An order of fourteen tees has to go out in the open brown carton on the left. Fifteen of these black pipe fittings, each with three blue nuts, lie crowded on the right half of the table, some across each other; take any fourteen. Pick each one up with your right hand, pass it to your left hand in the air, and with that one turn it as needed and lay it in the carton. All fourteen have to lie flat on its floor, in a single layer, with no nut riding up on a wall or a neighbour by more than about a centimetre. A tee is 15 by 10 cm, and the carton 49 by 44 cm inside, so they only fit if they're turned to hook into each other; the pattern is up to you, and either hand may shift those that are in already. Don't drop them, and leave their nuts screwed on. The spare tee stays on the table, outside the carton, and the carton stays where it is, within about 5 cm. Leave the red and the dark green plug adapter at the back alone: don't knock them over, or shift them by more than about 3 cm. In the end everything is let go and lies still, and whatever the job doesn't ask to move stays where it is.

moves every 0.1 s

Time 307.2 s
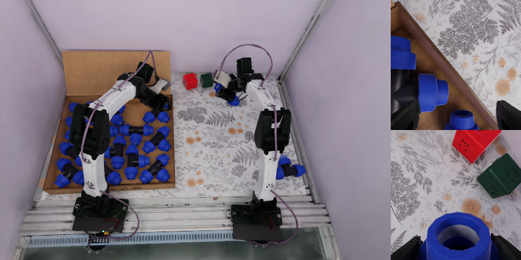C560 R541718429453576544542475588056 L482717402554582520575464444063

R450437493505504537490 L521458506514501472500
R451436489504502537490 L520457503514502472500
R452436484503500537490 L519457499514504472500
R453435480502498537490 L518456496515505472500
R454434475501496536490 L516456492515507472500
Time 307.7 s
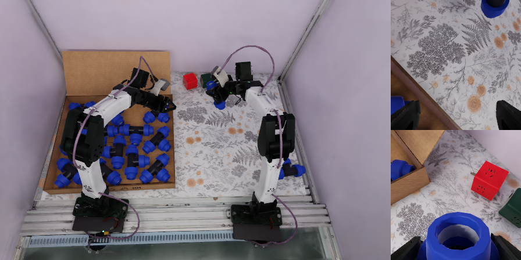C560 R530708424435561546554494584056 L488712399572565524564451441063

R456434472500494535490 L514456489515508472500
R464442479502494528490 L510459493514507478500
R466444476501492527490 L508460490514507479500
R468446471499491526490 L507461486514508480500
R472453472499491523490 L504466485513508482500
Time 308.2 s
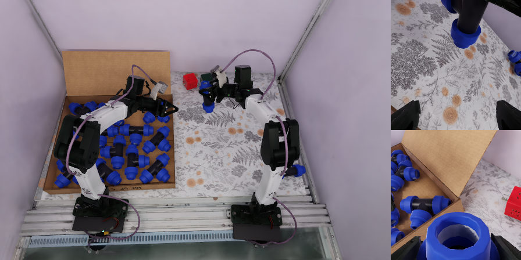C560 R521698414419542541552519583056 L492707393587543522546442433063

R472452466498489523490 L503467481513509482500
R472449463498488524490 L503467478514510482500
R475454465499488521490 L501470478513509484500
R475454460498486521490 L501470474514511484500
R476455459498486520490 L501470473514511484500
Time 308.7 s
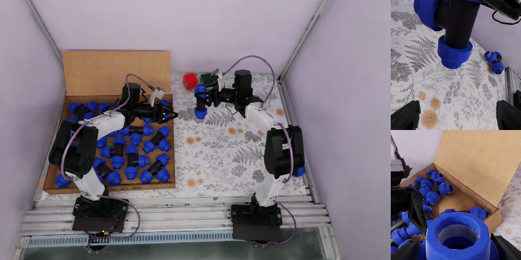C560 R515691403410528532541537583056 L493704384595528516530440426063

R478458458497485519490 L500474470514511485500
R482463468500488515490 L499476479512508488500
R484465472501488513490 L501476482512508490500
R486469474501489511490 L502478484511507491500
R486473473501489509490 L502481482510507492500
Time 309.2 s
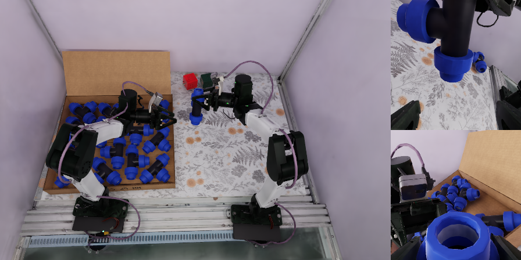C560 R512686394405519524531547583056 L494702378598518510519441421063

R486474474501490508490 L502484483509506493500
R487474477502490508490 L502484485509505494500
R489475480503491507490 L502484486509505495500
R490477481503492507490 L503484486508505495500
R490478482503492506490 L502485487508504495500
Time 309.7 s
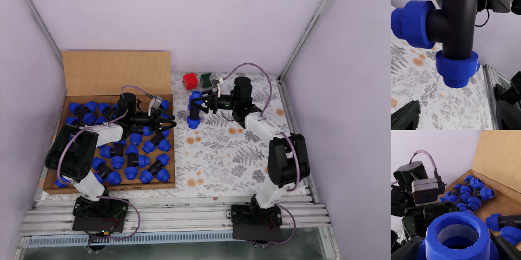C560 R509684388403515518523553582056 L494701373599513506513443419063

R490479481503492506490 L502487487507504495500
R490478483503492506490 L502488488507504496500
R492480486504493505490 L501486491507503496500
R493481488505494505490 L501486494507502497500
R493482490505495504490 L500487495506502497500
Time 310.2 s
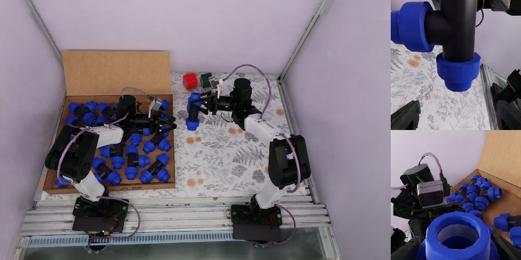C560 R508683386402513516520555581056 L494701371599511505510444418063

R494482490505495504490 L500488495506502498500
R494482491505495503490 L500488495505502498500
R494482491506495503490 L500490496505501498500
R494483492505495503490 L500493497504501498500
R496487495504497502490 L501499499
